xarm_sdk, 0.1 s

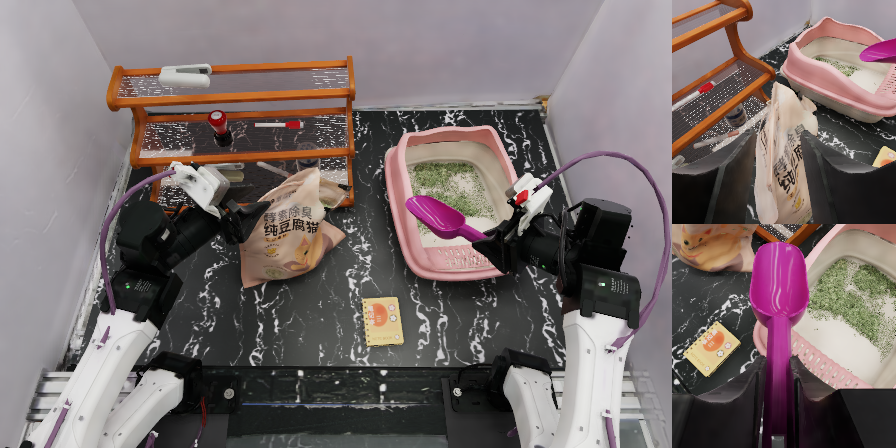R 207 -237 252, 65 64 -40, 70 -72 0, 20. L 262 151 305, 71 -71 0, -71 -70 -7, 39. Camera -166 10 934, 51 1 -86, 0 -100 -1
right.set_servo_cartesian([207.4, -236.9, 252.3, 179.7, -66.1, 44.6])
right.set_gripper_position(199)
left.set_servo_cartesian([262.4, 150.6, 304.8, -91.6, -86.1, -133.5])
left.set_gripper_position(384)

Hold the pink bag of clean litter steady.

right.set_servo_cartesian([207.4, -236.8, 252.3, 179.8, -66.1, 44.6])
right.set_gripper_position(0)
left.set_servo_cartesian([284.3, 147.4, 283.8, -46.3, -83.7, -177.5])
left.set_gripper_position(387)
